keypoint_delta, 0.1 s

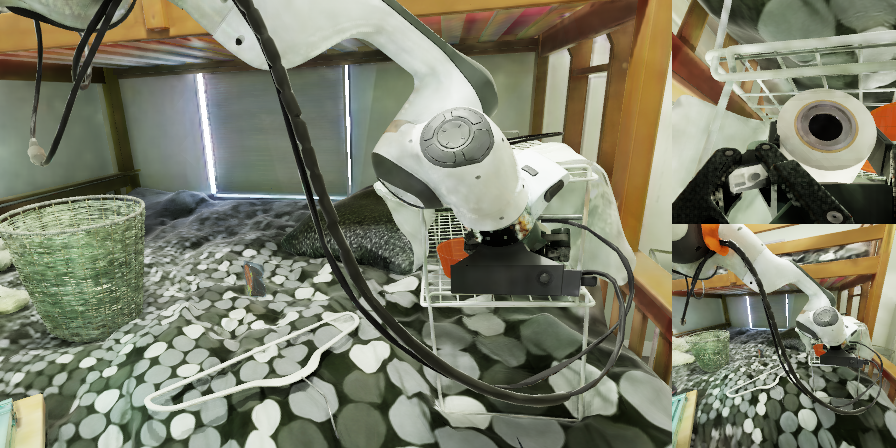R 285 263 612, 51 65 57, -83 19 52, 61. Camera 492, -1 29 96, 100 5 0

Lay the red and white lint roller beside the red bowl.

R503507505463515514530500472
